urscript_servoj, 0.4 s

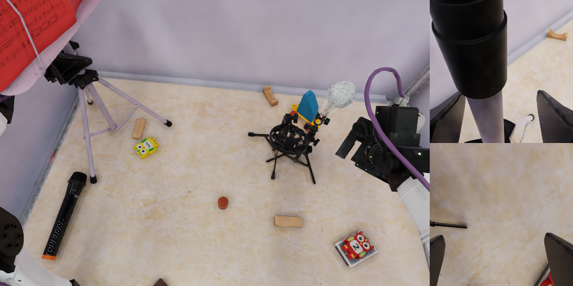R joints 3 92 81 -42 20 25, 408 -332 186, 57 -31 -76, -48 -88 0, 85. L joints 24 108 100 7 67 2, 521 365 353, 73 -69 -2, -69 -73 0, 60. Camera 69 0 797, 49 5 -87, 11 -99 0
servoj([0.0461, 1.6060, 1.4195, -0.7316, 0.3501, 0.4298]) # right
rq_move(2) # right
servoj([0.4210, 1.8890, 1.7389, 0.1162, 1.1737, 0.0416]) # left
rq_move(77) # left

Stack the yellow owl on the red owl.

rq_move(0) # right
servoj([0.5418, 1.7513, 1.5561, 0.1679, 1.2532, 0.0262]) # left
rq_move(76) # left
